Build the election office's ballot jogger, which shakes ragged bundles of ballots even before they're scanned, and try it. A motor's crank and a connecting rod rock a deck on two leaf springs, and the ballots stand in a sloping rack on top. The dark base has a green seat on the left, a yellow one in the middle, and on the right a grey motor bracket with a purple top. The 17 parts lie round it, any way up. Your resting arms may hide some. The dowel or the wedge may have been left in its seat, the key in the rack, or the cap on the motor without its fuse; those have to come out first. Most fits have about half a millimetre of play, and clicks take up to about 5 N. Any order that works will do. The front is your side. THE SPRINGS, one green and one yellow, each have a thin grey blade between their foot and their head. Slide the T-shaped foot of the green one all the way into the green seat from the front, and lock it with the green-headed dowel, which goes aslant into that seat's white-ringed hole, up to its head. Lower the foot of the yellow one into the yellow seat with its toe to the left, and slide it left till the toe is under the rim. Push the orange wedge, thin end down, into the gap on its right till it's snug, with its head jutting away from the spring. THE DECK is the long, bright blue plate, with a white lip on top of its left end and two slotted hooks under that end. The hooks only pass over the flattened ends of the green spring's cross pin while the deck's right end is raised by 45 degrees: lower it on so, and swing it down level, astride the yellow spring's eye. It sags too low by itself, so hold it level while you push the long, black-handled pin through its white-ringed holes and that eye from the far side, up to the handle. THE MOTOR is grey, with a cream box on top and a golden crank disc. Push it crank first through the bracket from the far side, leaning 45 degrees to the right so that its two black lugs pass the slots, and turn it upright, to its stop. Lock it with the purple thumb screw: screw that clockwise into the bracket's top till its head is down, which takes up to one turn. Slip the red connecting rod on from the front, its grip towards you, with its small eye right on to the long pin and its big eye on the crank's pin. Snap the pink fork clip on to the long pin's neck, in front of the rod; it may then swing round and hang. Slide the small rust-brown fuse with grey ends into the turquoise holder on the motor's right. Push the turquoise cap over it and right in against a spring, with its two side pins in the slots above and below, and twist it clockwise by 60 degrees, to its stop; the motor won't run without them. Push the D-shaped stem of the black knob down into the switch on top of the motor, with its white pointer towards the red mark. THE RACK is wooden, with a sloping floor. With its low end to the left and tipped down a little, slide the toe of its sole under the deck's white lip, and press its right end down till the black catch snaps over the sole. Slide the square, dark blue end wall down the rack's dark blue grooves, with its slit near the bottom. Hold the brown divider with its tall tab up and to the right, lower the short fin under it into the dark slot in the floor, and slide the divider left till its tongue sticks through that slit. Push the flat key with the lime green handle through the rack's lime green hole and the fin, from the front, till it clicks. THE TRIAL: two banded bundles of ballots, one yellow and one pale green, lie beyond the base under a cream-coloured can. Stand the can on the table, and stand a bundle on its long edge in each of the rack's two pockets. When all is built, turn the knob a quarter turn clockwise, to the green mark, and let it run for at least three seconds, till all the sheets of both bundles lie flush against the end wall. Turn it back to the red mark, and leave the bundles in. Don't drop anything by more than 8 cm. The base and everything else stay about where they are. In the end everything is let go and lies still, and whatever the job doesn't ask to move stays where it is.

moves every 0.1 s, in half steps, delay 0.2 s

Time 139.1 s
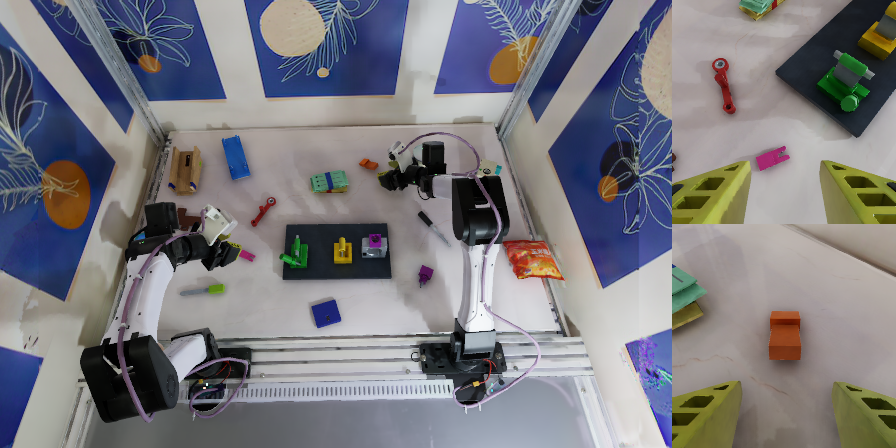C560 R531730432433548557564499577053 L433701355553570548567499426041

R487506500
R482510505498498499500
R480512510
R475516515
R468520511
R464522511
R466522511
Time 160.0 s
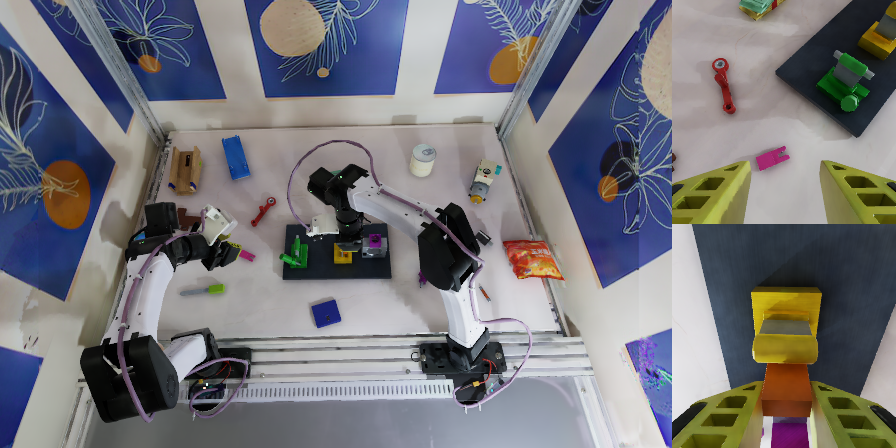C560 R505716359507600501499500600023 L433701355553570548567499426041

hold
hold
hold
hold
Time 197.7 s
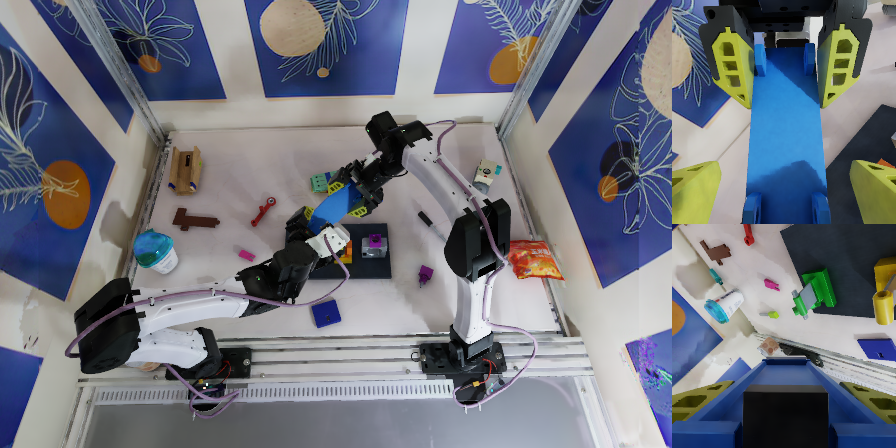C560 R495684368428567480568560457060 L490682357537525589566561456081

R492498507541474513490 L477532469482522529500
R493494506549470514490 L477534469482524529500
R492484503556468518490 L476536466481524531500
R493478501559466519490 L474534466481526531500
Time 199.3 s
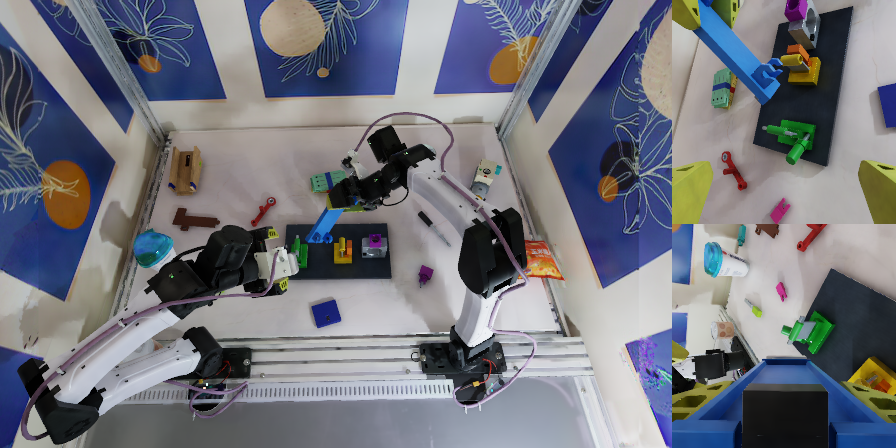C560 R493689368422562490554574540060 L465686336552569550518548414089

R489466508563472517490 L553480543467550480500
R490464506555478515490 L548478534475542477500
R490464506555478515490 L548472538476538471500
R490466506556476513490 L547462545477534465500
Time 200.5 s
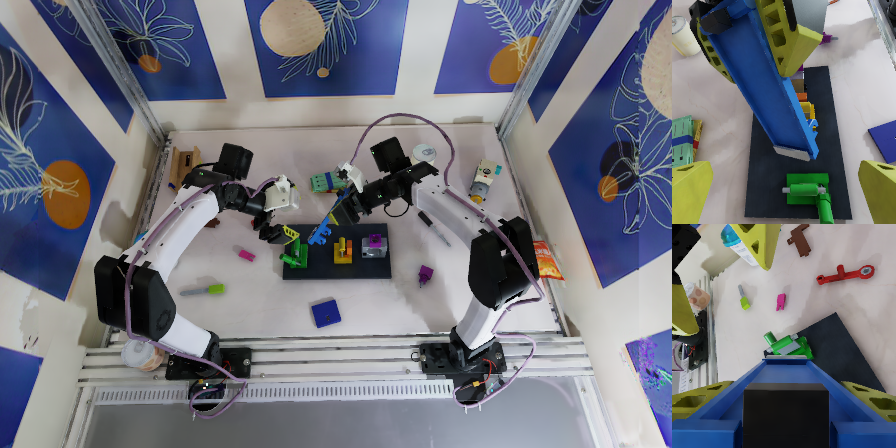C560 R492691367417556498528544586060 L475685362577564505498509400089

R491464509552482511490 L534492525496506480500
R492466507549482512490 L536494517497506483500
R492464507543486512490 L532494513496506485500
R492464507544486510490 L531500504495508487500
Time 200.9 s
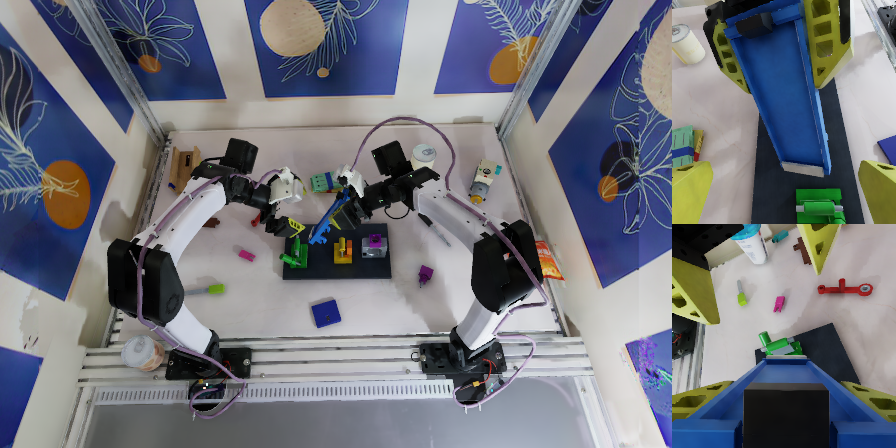C560 R491691367416554500520530593060 L478686367580560503498507400089

R493464506546484511490 L529502496493508488500
R493464506549484510490 L526506492492510489500
R494466504550484511490 L521508492491508491500
R492468503552482511490 L519508493491508491500
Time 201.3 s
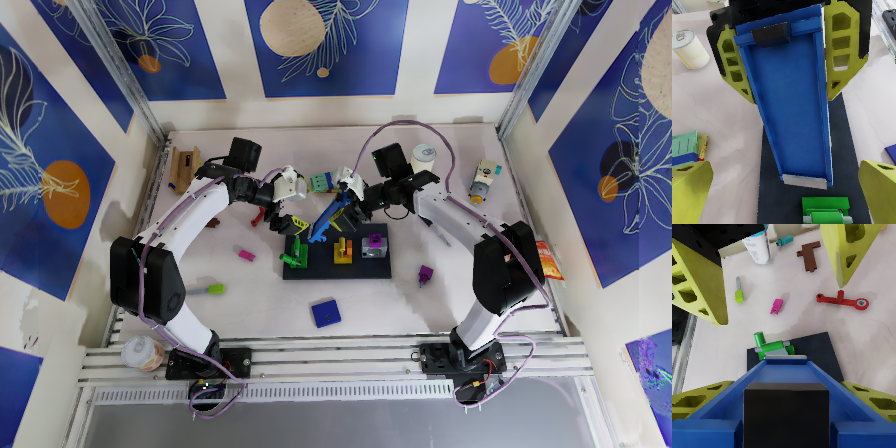C560 R491691367415553501513519597060 L480686368581559504498509400089

R495470502544486510490 L516508494491508491500
R495470502534490507490 L516508494491508491500
R496466505527494508490 L514508493491508491500
R496464505523496509490 L513508495491508491500
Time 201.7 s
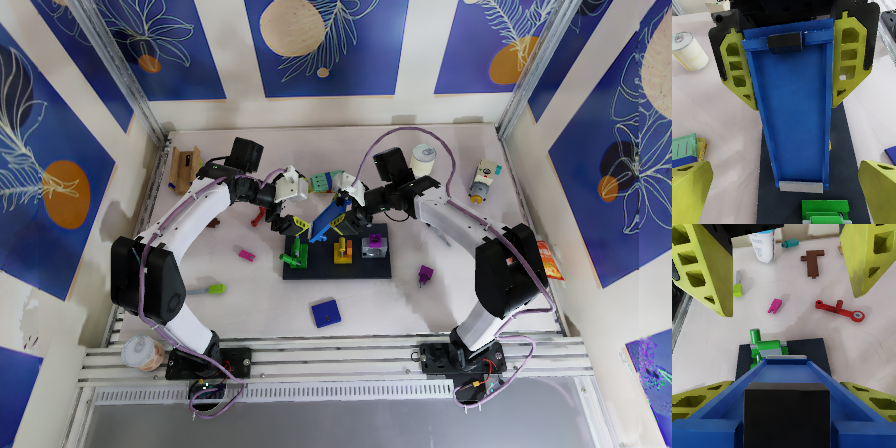C560 R491692366414551502506506600060 L481686368581558503498509400089

R495466506521496508490 L513504495493506492500
R495466506519498507490 L509498495496506494500
R497466507519498507490 L506492496500504496500
R497466507519498507490 L503492499
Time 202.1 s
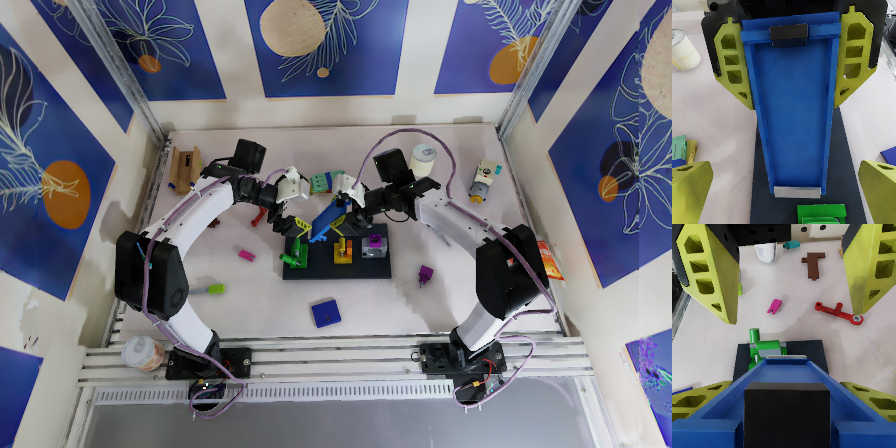C560 R491692366414550503505503600060 L482688367582557499496504400089

R497470505517498506490 L502494501
R497480505512498503490 L501496503
R498492504 L499496502
L499496502
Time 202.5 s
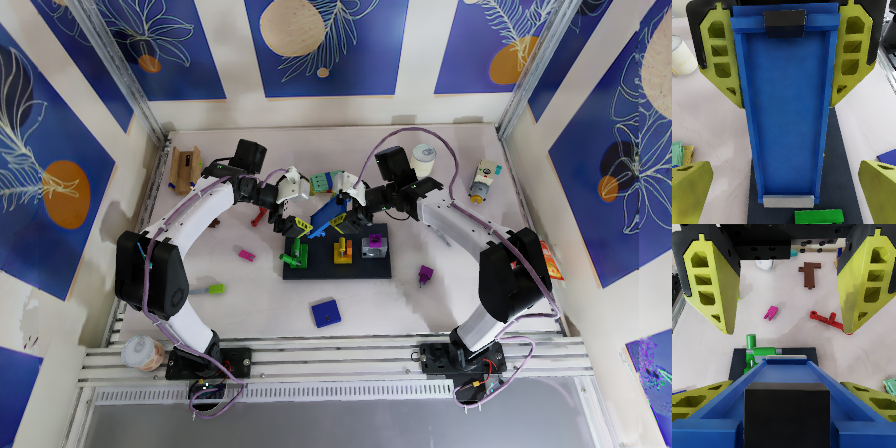C560 R490688366412548505504497600060 L482687367583555498495504400089

L499496502
hold
hold
hold
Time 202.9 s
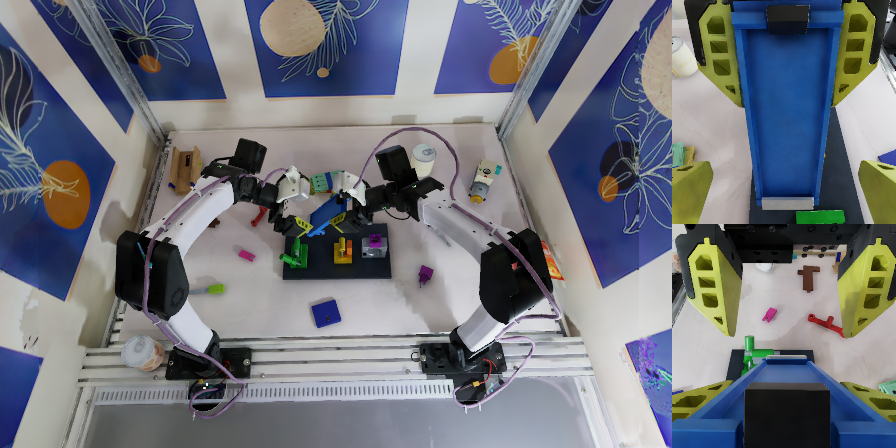C560 R490687366412547505503495600060 L483687367583555498495504400089

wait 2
L504502502
L508504506500498500500
L519508507
L527512508501496498500
L531518510
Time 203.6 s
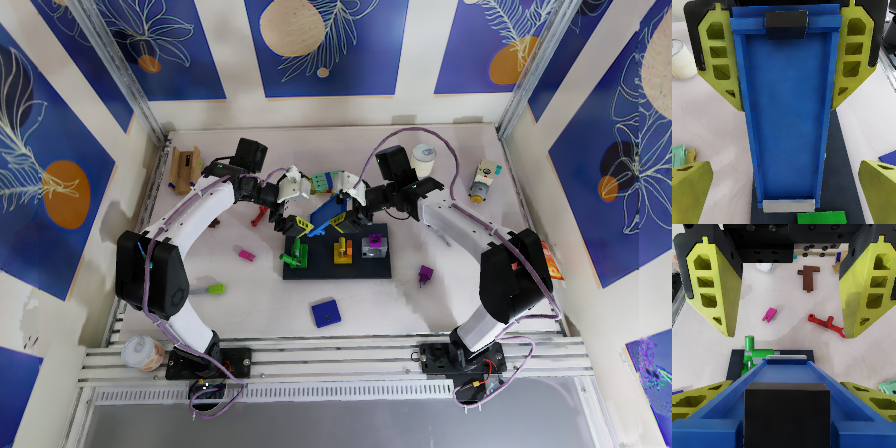C560 R490687366412547505503495600060 L483687367583555498494505400089

L529522509500494500500
L521530508499494502500
R500504500 L514534507496492505500
R500504500 L511536505496492505500
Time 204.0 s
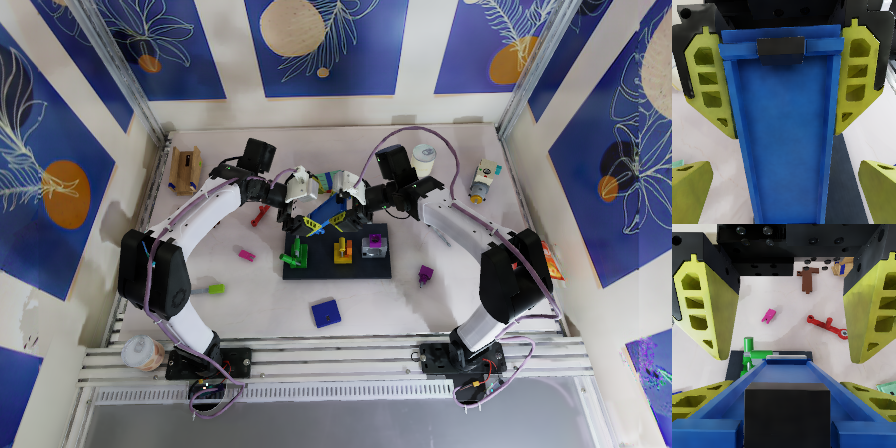C560 R490687366412547506503494600060 L488686367585553498492507401089

R500504500 L511534505496494505500
R500504500 L508534502496494505500
R500506500 L508534502496494505500
R500506500 L504530502496494505500
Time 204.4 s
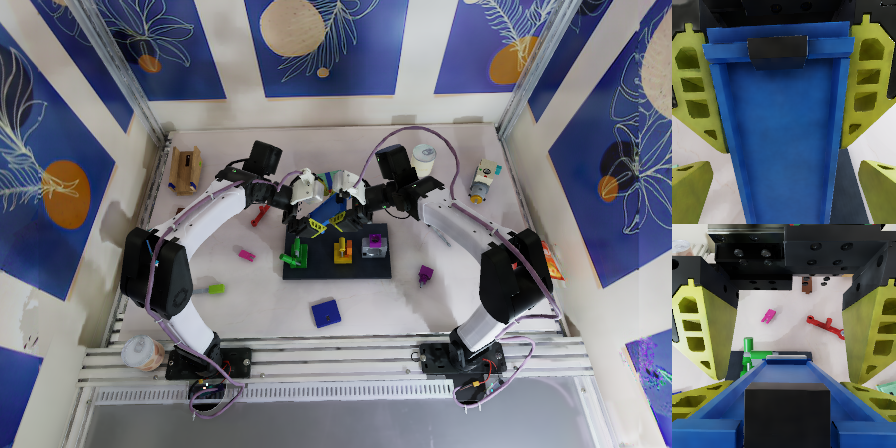C560 R490687366412547506503494600060 L491688367584554497492507401089

R500506500 L501528503496494505500
R500506500 L498526504496494505500
R500506500 L498526504496494503500
R502504501 L498526504496494503500
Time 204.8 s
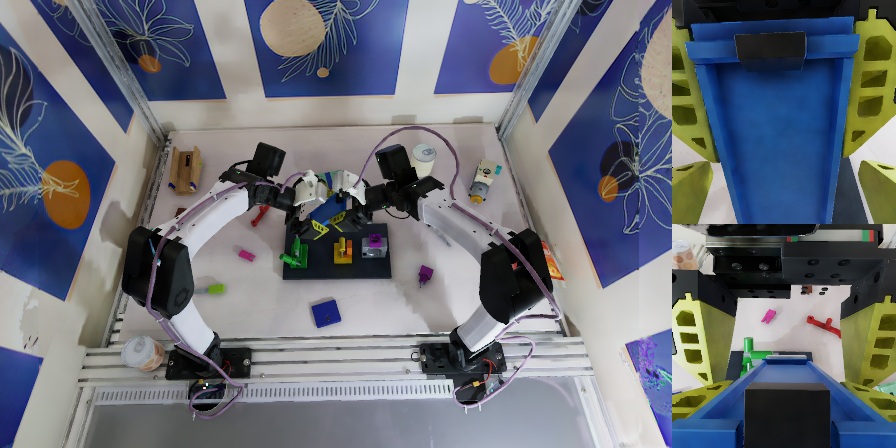C560 R490687366412547506503494600060 L492689366584554497492506401089

R502504501 L498520504496496503500
L498510504
L498502504
L499500502
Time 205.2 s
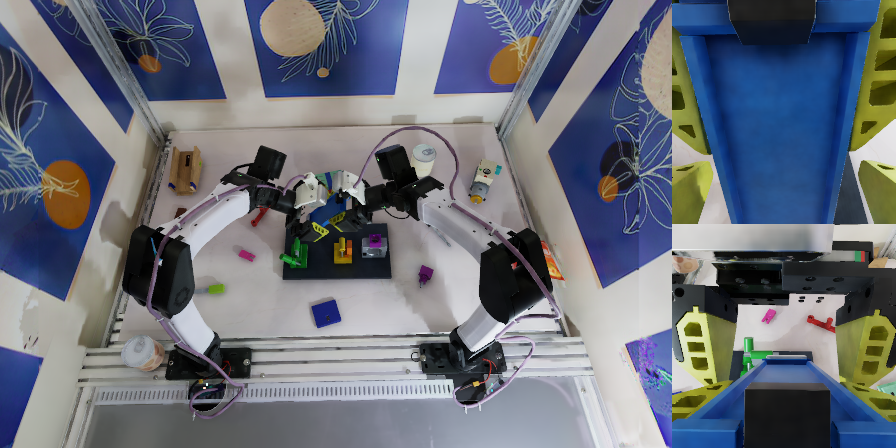C560 R490687366412547506503494600060 L492692366583555497494504400089

hold
hold
L498500499500500500460
L498500499500500500460
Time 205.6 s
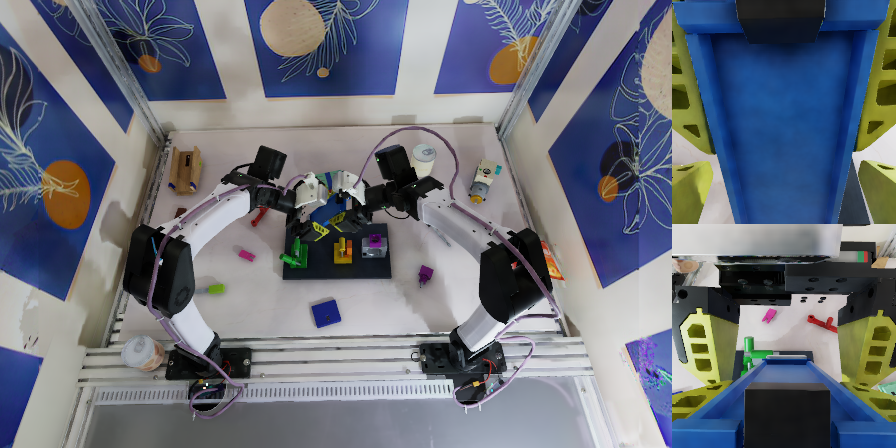C560 R490687366412547505503495600060 L492692367583555498494505400089

L498500499500500500460
L499500497500500500460
L499500497500500500460
L498500499500500500460
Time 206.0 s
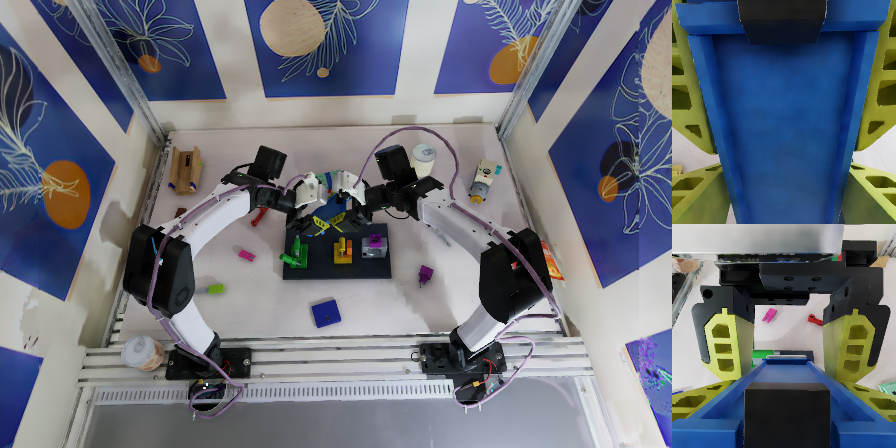C560 R490687366412548505503495600060 L492692367583555498494505400060

hold
hold
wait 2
R500500500500500500520
R500500500500500500520
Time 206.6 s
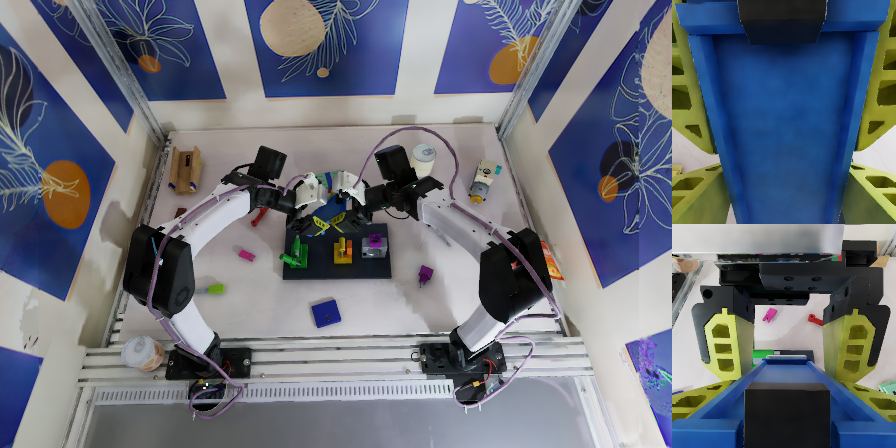C560 R490687366412548505503495600060 L492692367583555498494505400060

R505500498500500500519
R511504496 L500496500
R524500491496498498500 L502494501
R536496484495496497500 L500494500
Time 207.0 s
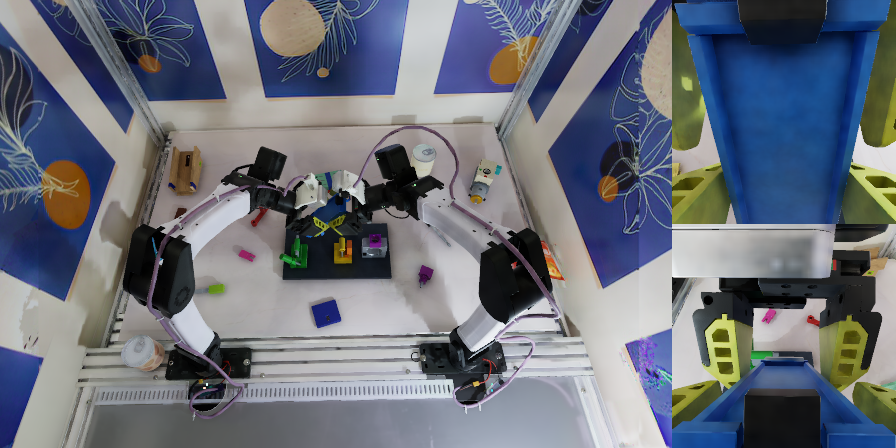C560 R490687367412547505503494600079 L492693367583556498495504400060

R546488482495496497500 L500494500
R544478481 L502494501
R537470478 L503494499
R531468477502494505500 L502494501
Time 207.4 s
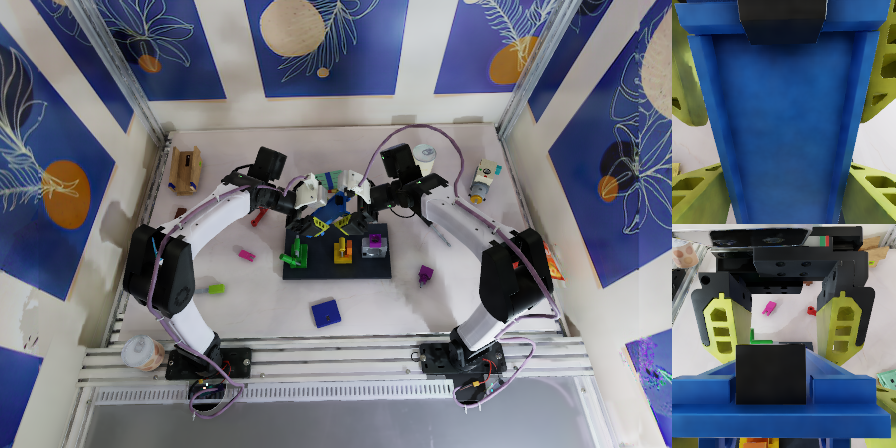C560 R494688367413550505504497600079 L492693367583556498495504400060

R526468477502496505500 L500494500
R526466483504498506500 L500494500
R527464491504500506500 L500494500
R520468492505498504500 L503496499
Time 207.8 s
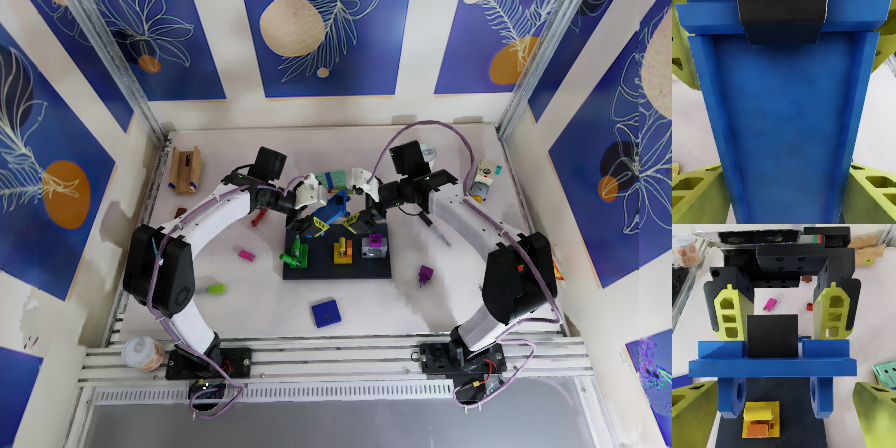C560 R498686367413550505504497600079 L492693367583556498495504400060

R512472488505498504500 L503496499
R506478483503496504500 L502494501
R507484481502496505500 L502494501
R507484481502496505500 L502494501
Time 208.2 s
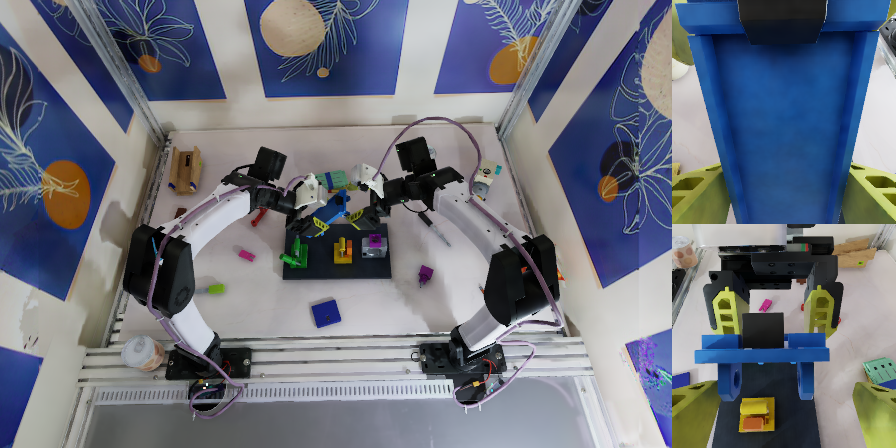C560 R501684368413549507506496600079 L492693366583556498495504400060

R507484481502496505500 L502496501
R506488483 L502496501
R504498486 L502496501
R502510492 L502496501
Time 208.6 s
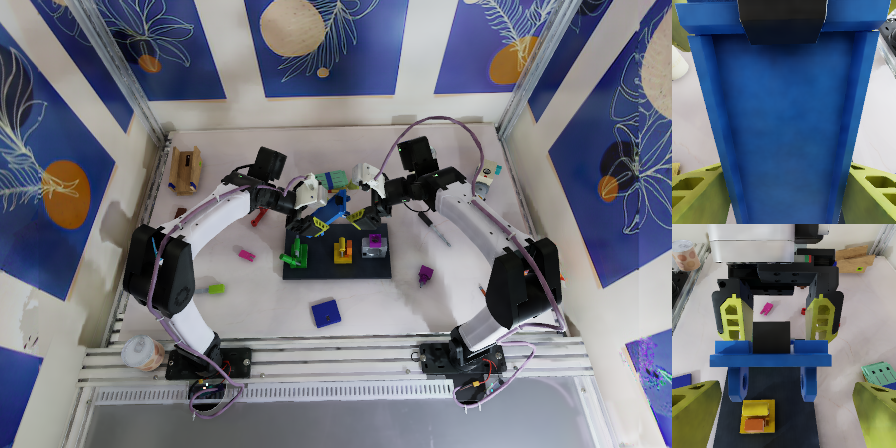C560 R501681367412547507505494600079 L492693366583556498495504400060

R503516495 L500496500
R502514496 L502496501
R503510499 L502496501
R502504501 L502496501
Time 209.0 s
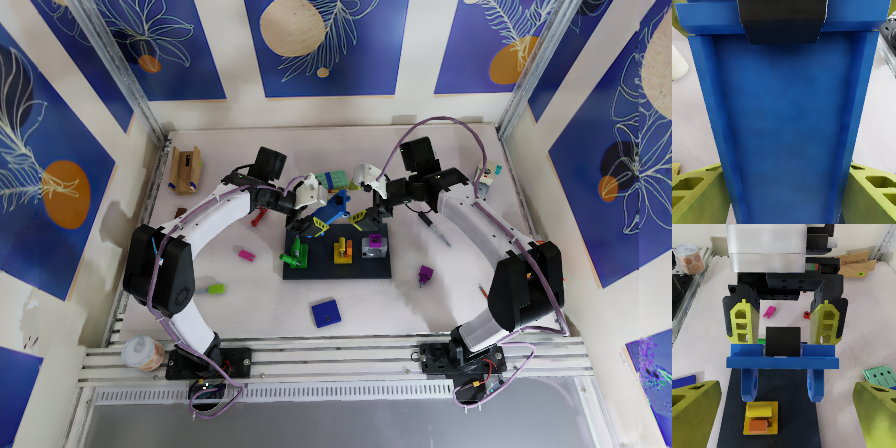C560 R501681366412547506504494600079 L492693366583556498495504400060

L500496500
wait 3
R515502496494508493500 L484506492497498507490
R531504490490514489500 L466516484494496517490
R556494485487524485500 L447518472491496524490
R577484481487532481500 L434518466492494531490
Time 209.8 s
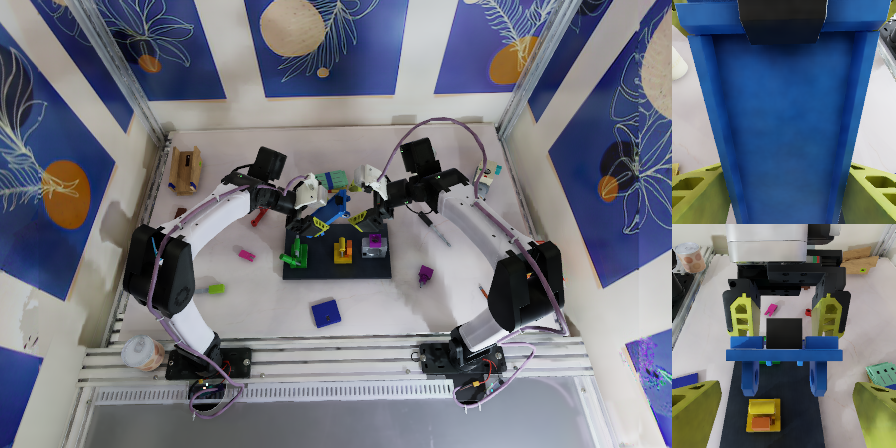C560 R502681365412548506504496600079 L492693366583556497494503400060

R573482482489532481500 L435512469497494530490
R575482478486534482500 L441510474499496526490
R577488477484534482500 L449512478500496524490
R581490479483536481500 L451516481499496521490
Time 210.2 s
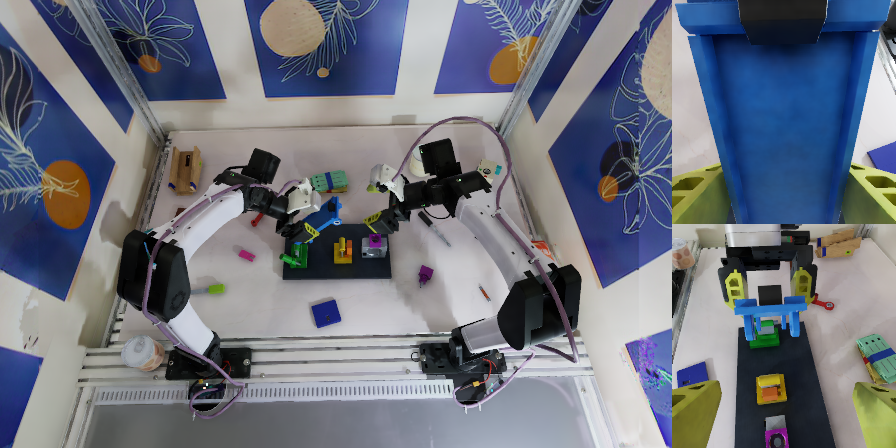C560 R512677363416553515516498599079 L485694362577564495496498400060

R584484478483536481500 L463518489500498518490
R583478475484536482500 L472518493503498512490
R579470478485534484500 L479520497502498510490
R581458479490534484500 L482524496503498508490
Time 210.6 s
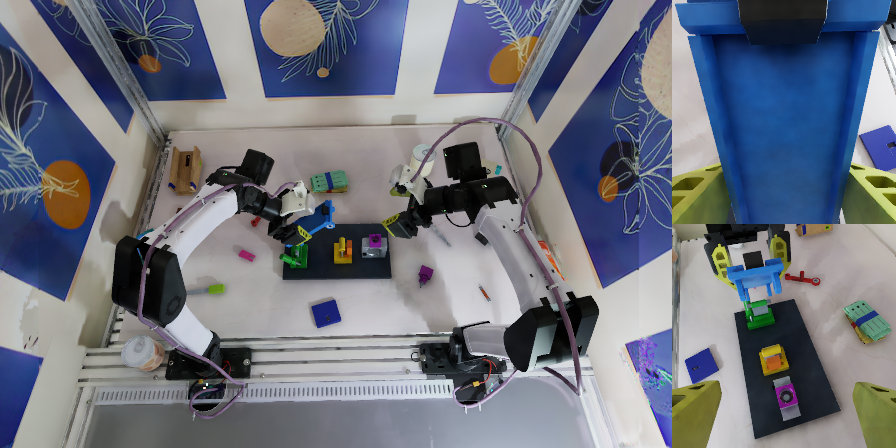C560 R524675359423559524531502595079 L481694360573568496497498400060

R583452480492534485500 L483528494501498507490
R578456480492532485500 L485530495501498507490
R579458482494532484500 L485530495501498507490
R582458486499532484500 L485530495501498507490
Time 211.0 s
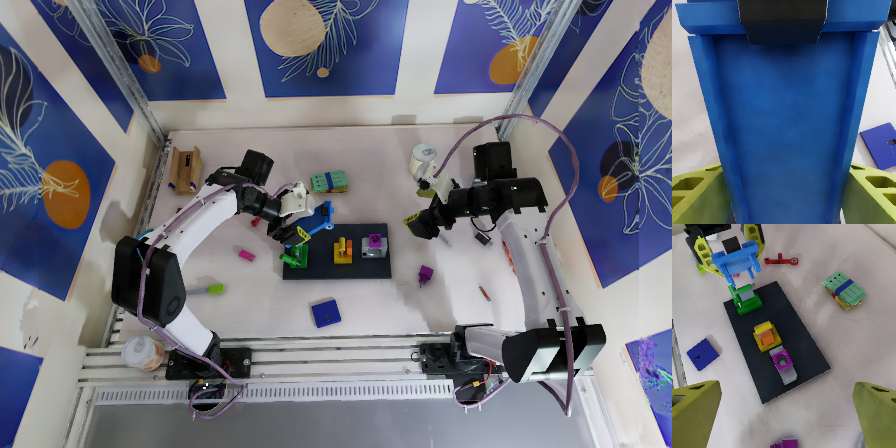C560 R537670356431565533547505588079 L480695360573568496497498400060

R571464490501528485500 L485528495501498507490
R564484501509524486500 L485526495501498507490
R556506513513520486500 L486524498501498507490
R542540520515514487500 L486522498501498507490
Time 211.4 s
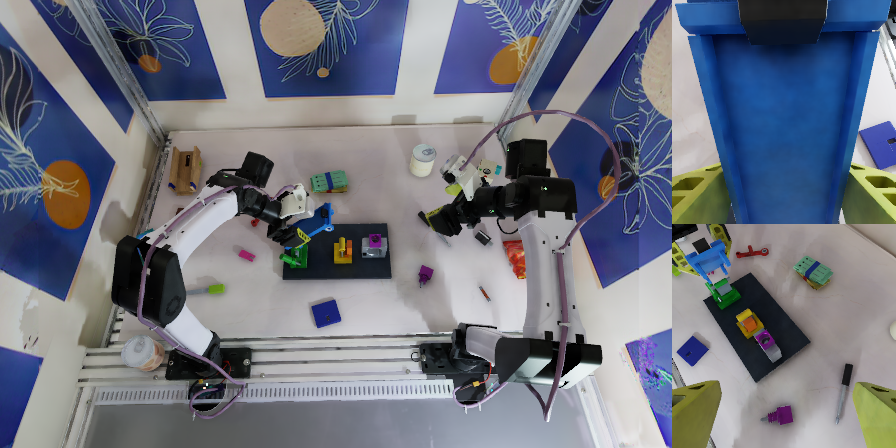C560 R549664355441568543561504579079 L480696360573569496497497400060

R527568526516508490500 L486522498501498507490
R518570533518504491500 L486522498501498507490
R518566537520504490500 L486520498501498507490
R516560536522504491500 L492512498
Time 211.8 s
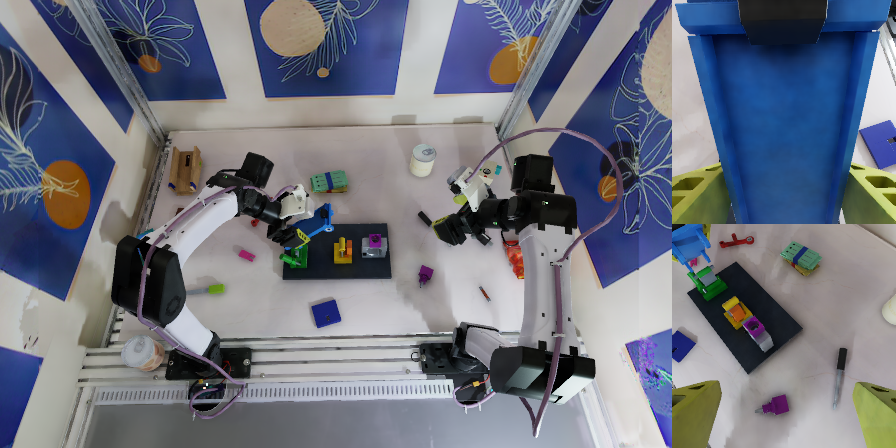C560 R553673354444569546566503575079 L480697359572569496497497400060

R515564534520502490500 L496504500
R516538532520502490500
R514536531518502491500
R514536527515504492500
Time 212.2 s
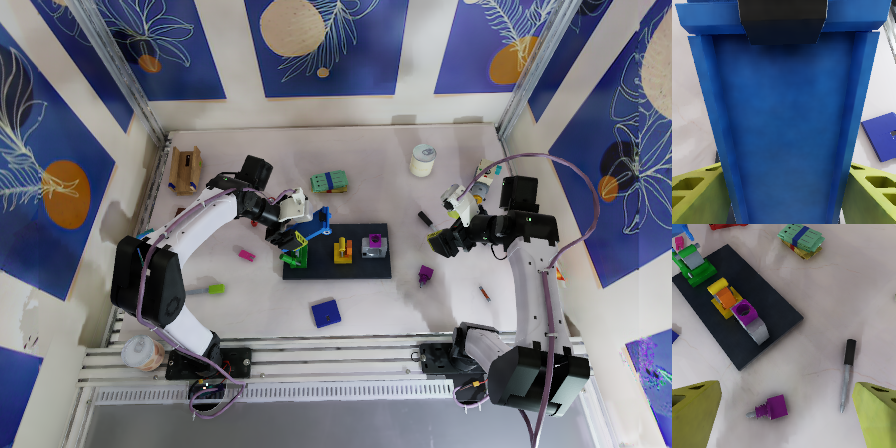C560 R553687354445569546566503575079 L478699359570571497498497400060

R510544520512504493500
R510538520511504492500
R511522523512504493500
R510514520511504492500
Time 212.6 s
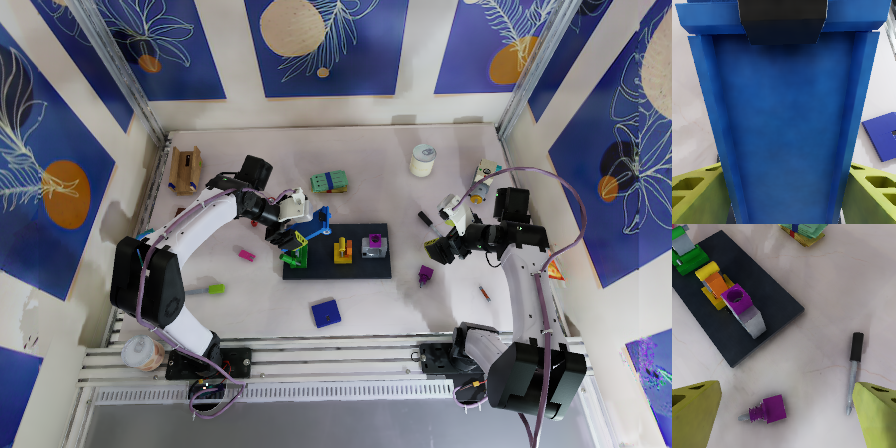C560 R554696354445569547566502575079 L478699359570571497498498400060

R510510516510504494500
R509510513507504494500
R508510511505502494500
R508510511504502495500
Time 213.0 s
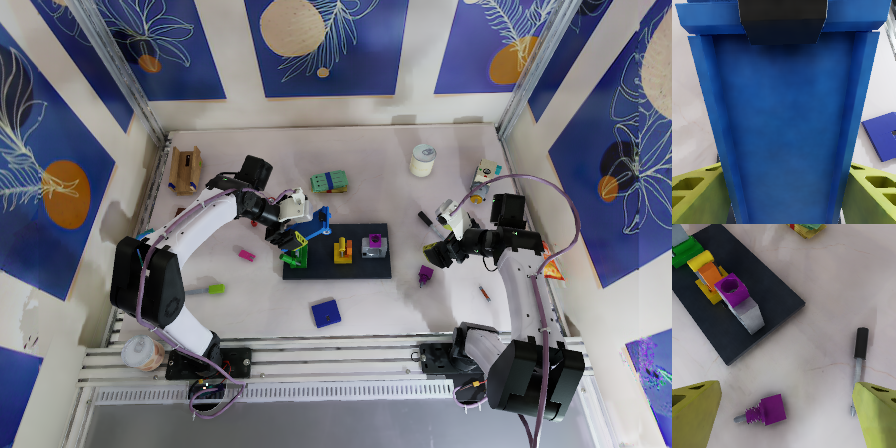C560 R554700354445569547566502575079 L478699359570571497498498400060

R508510511503502495500
R506512510503502495500
R507508512504502495500
R509506513505502494500
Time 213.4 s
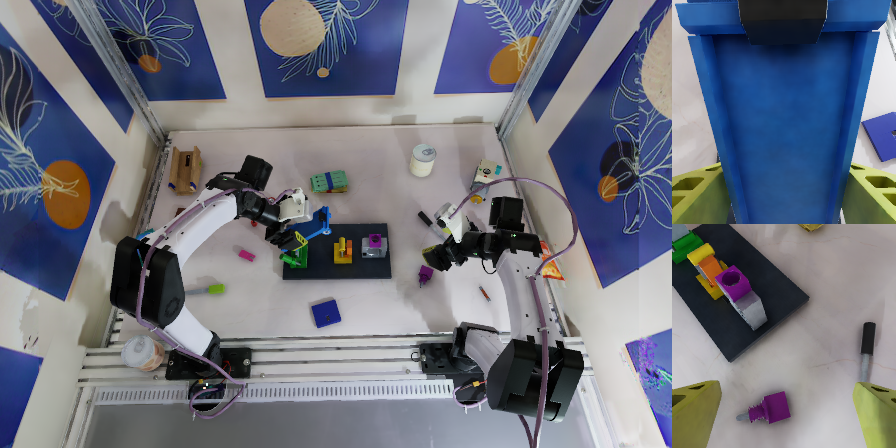C560 R553702352445570545566503575079 L478699359570571497498498400060

R508500515507502494500
R509498518507502494500
R509498518507502494500
R509498518507502494500
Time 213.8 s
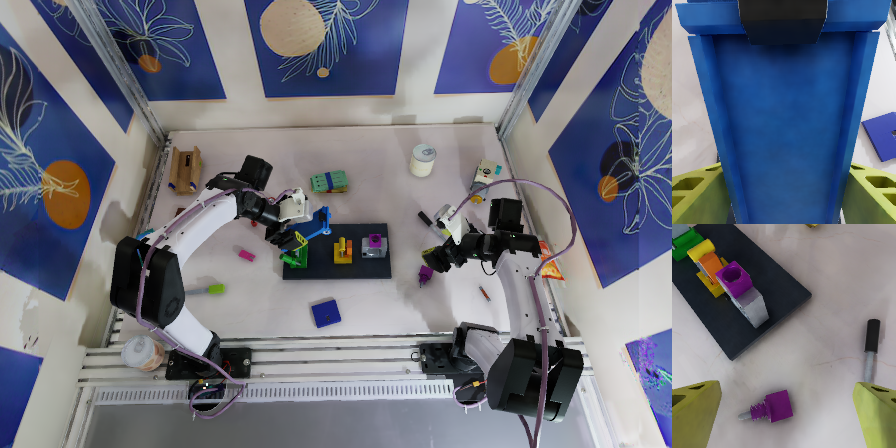C560 R553703352445570545566504575079 L478699359570571497498498400060

R508500515505502494500
R506500510504502495500
R504502506
hold
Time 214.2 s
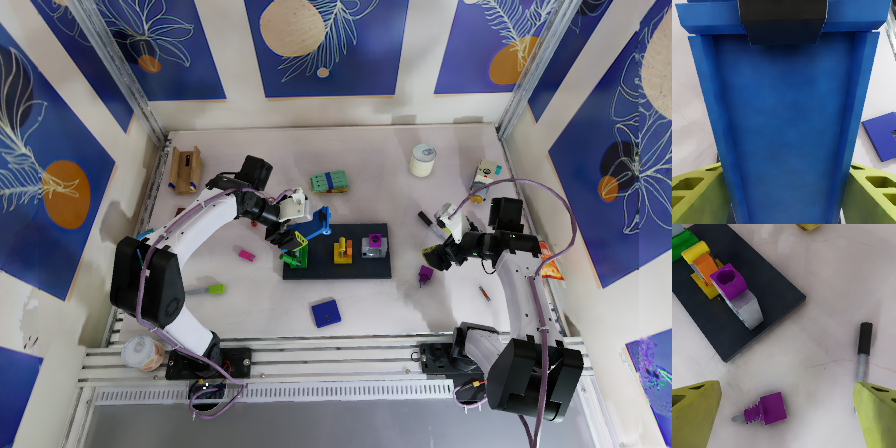C560 R554702353446570547567501575079 L478699359570571497498498400060

hold
hold
hold
hold
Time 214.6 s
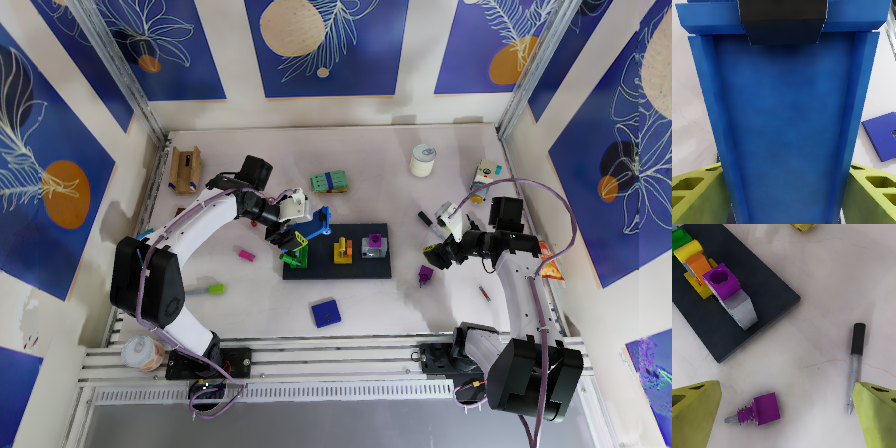C560 R555702354447570548567499574079 L478699359570571497498498400060

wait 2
L503502499
L504504500
L505506498
L504508500
L504506500
L504502502
L505498503
L505498503
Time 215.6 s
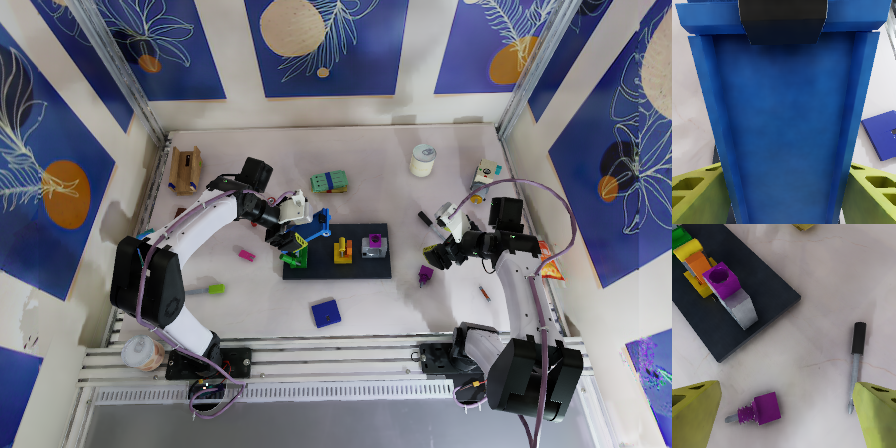C560 R555702354447570548567499574079 L478701359570571496498497400060

L505498503
L504498502
L504498502
hold
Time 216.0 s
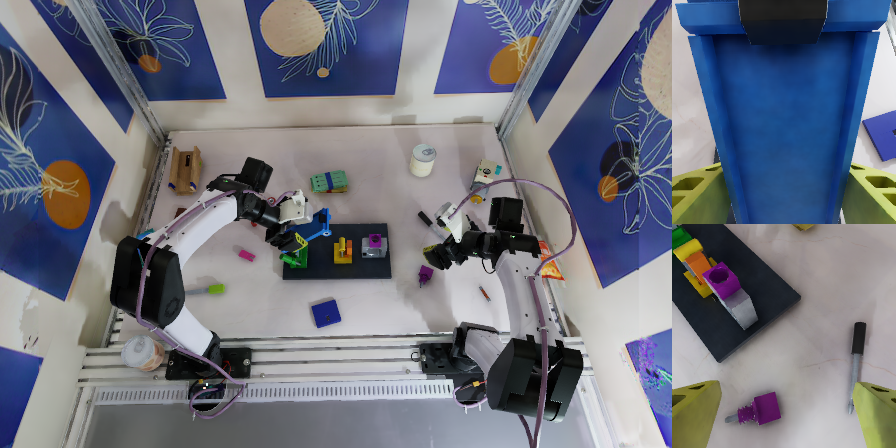C560 R555702354447570548567499574079 L478701359570571497498498400060

hold
hold
hold
hold
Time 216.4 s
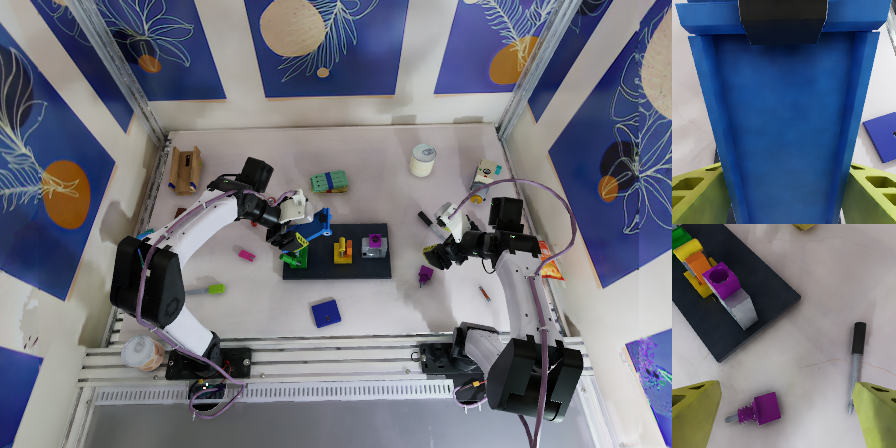C560 R555702354447570548567499574079 L478700359570571497498498400060

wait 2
L499500502
L498502504
L496504505
L496506505
L496508505
L496510505
L496512505
L494514504
L495514502
L495516502
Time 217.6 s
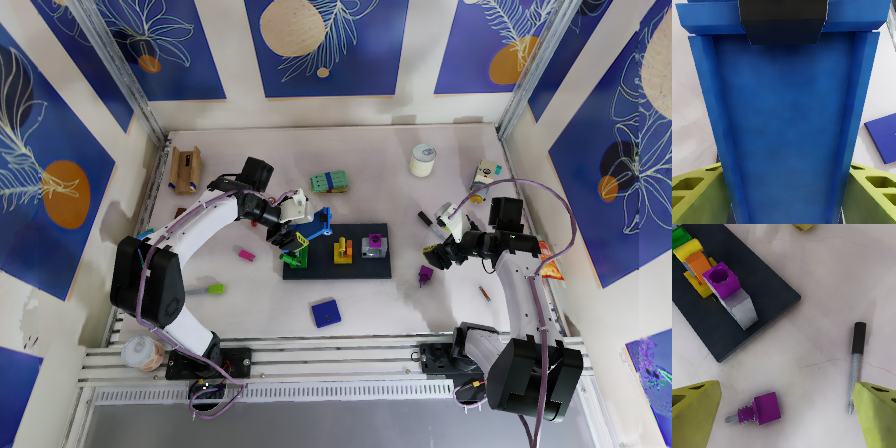C560 R555702354447570548567500574079 L479700359571571498498498400060

L495518502
L495520502
L495522502
L493522501
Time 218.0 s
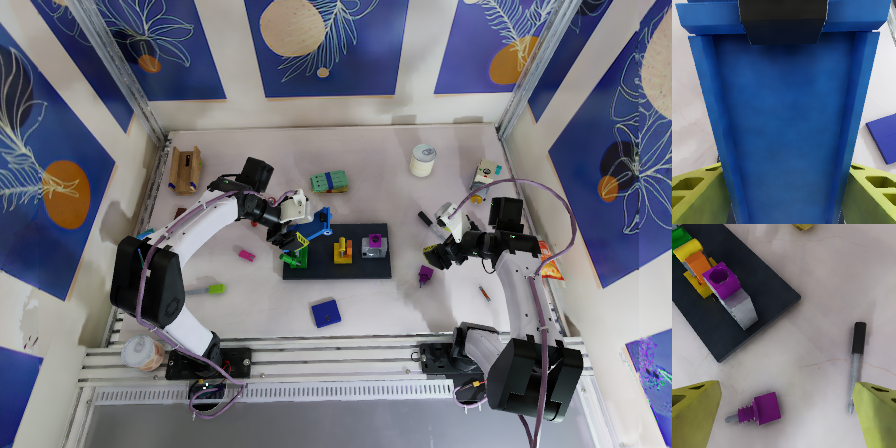C560 R555702354447570548567500574079 L479701360571571498498499400060

L494522499
L494520499
L493520501
L495516502
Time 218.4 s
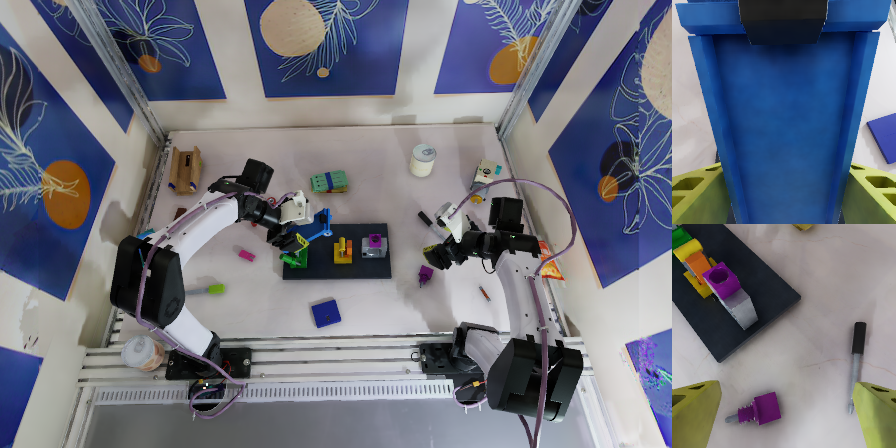C560 R555702354447570548567500574079 L479702359571571498498499400060

L495516502
L495516502
L493516501
L496514500
